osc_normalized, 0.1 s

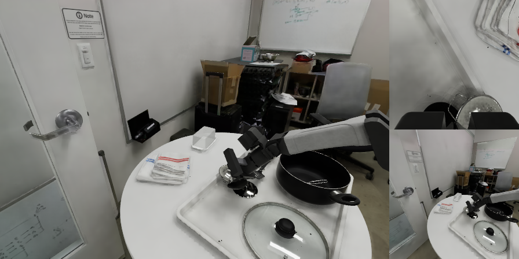R 641 47 49, 55 25 -80, 79 -46 40, 3. Camera 346 590 579, 62 -64 -46, -71 -70 1

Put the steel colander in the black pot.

[0.004, -0.001, 0.084, 0.000, 0.000, 0.000, 1.00]
